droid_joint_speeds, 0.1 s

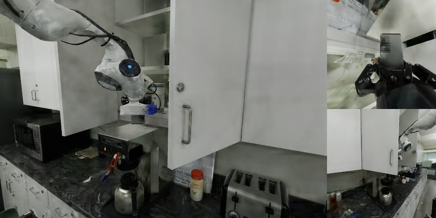R joints -13 2 9 -123 83 139 -112, 668 61 579, 62 61 -50, -70 71 -1, 71. Camera 111 -585 688, 76 64 -14, 64 -76 1

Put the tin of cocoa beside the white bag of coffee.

[-0.01, 0.00, 0.01, 0.00, 0.00, 0.00, 0.00, 0.65]
